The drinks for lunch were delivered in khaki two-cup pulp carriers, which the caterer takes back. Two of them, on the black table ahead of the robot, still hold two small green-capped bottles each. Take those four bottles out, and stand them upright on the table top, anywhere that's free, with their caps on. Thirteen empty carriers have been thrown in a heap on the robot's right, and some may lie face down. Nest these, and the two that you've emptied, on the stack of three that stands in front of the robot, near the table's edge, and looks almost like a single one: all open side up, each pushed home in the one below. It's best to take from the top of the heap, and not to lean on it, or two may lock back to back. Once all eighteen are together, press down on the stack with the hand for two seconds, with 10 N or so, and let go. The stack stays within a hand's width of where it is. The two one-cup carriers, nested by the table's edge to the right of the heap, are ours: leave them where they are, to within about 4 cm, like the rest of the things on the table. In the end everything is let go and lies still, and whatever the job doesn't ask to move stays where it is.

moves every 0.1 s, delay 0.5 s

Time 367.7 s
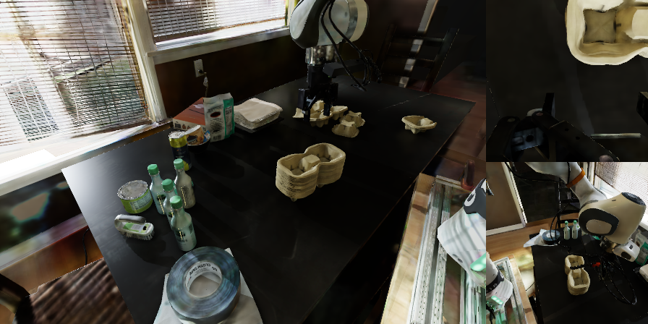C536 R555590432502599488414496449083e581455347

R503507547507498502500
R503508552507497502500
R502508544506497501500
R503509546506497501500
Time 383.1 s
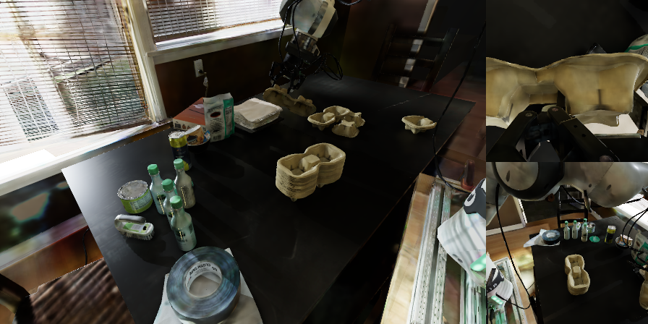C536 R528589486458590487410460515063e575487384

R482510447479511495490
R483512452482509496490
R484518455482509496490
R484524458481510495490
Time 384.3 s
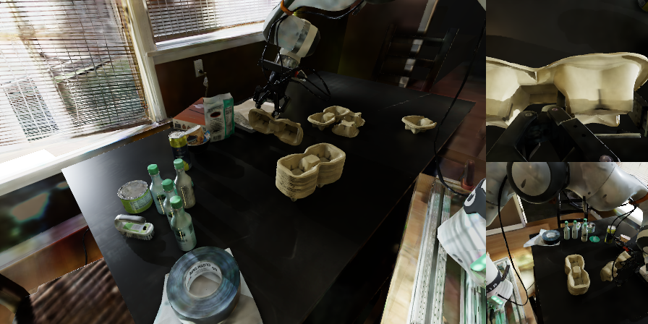C536 R511604455459581457418488556063e570492383

R497526494495502500490
R498521497496501500490
R498512499497501500526
R498504499498501501526
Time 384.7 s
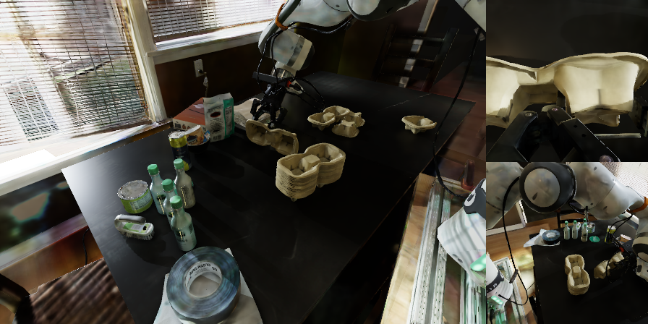C536 R508613450459578452421496561063e568498385

R498499499498501501526
R498498498498501501517
R504488504498501501508
R509479510
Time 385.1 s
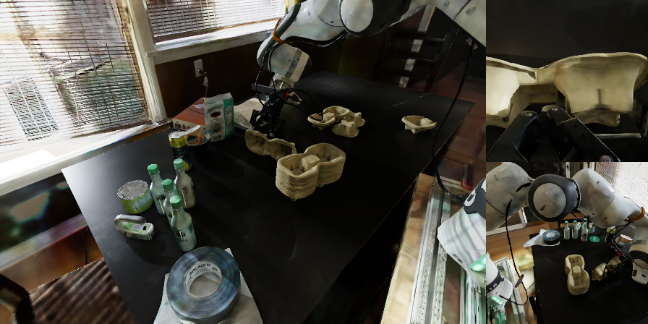C536 R508621449460577450421499561063e567504387

R518465518
R525453523497501500500
R527451522497500499500
R526453518497500498500
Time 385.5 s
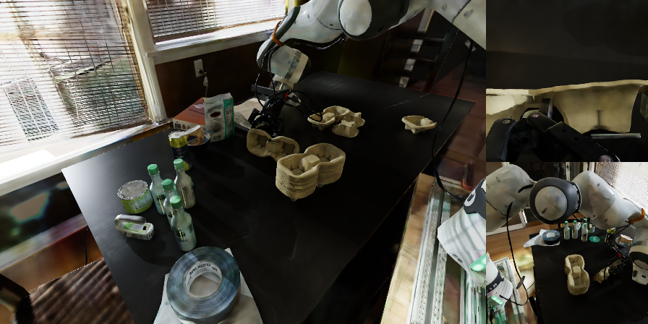C536 R508621450460577451421498562088e568505387

R519468508497499497500
R513481499497499497500e508492502
R508492492497498496500e504494500
R505496489497498497500
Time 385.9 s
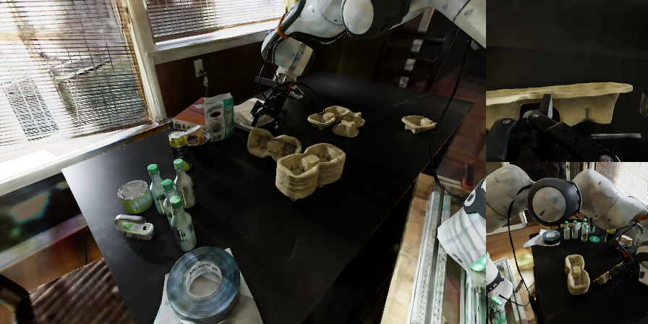C536 R512612458457576452422496563088e571504389

R504495490497498497500
R505494492497499497500
R505494493497499498500
R504494495
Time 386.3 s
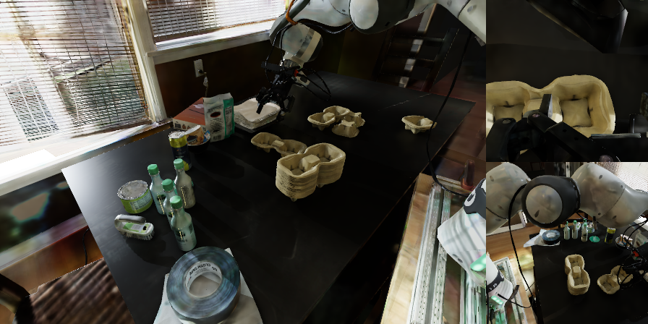C536 R515605463456576452423495563088e574503391

R503495497
R502497498
hold
hold
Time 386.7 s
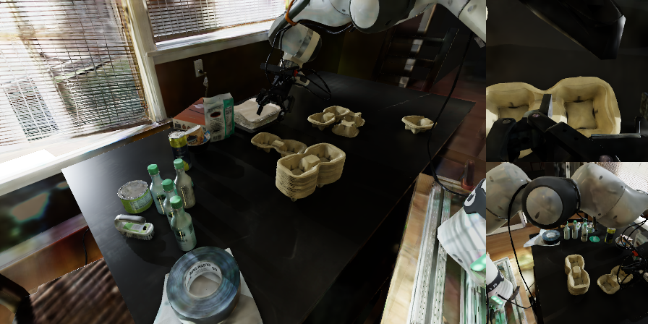C536 R516605461458576450422498562088e574503391

R499502498
R500502499
R500502499
hold
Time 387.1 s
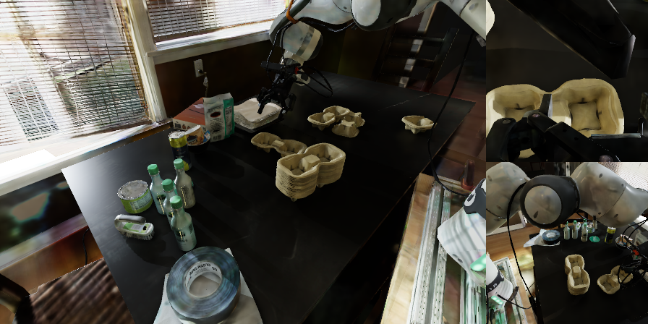C536 R517603461459575449422499562088e575502391

hold
R505508497505500496489
R509513495510499493489
R514520493516498488492
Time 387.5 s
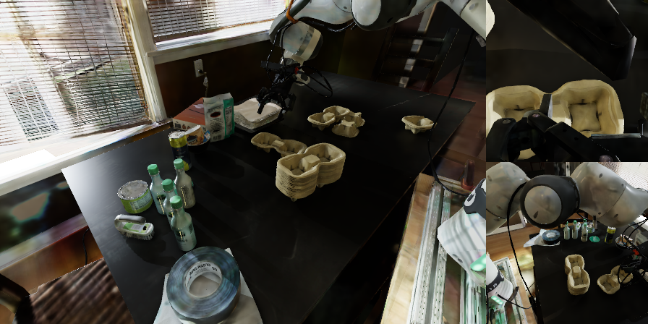C536 R517603460459575449422499562088e575502391

R517522490520496486500
R518522487522495484500
R520521486523494484500
R521519487522494485500
R521518488522494485500
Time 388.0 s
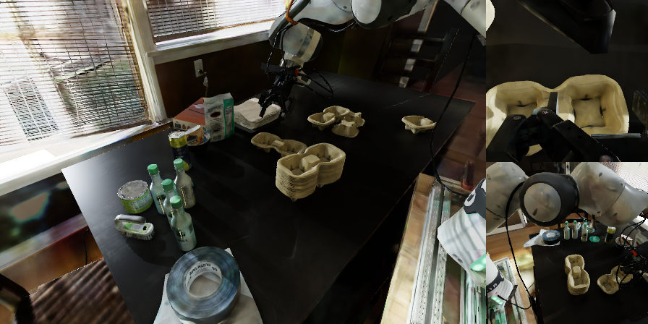C536 R519607460463580453422500562077e572499388

R519524489516496490500
R517531489510497494500
R513532493506498497500
R509532499504499499500
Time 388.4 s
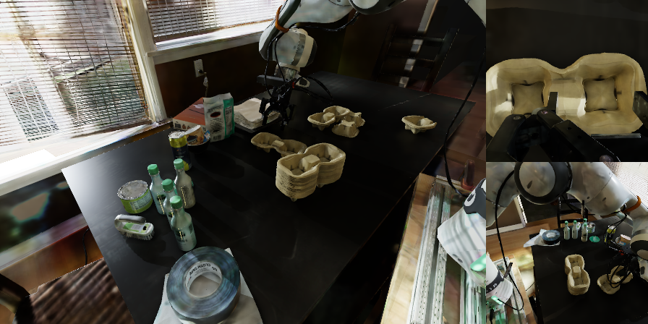C536 R522615458477592467420501559077e566493381

R503530504504499501500
R498528506503499502500
R496520508503499502500
R496513510503500503500
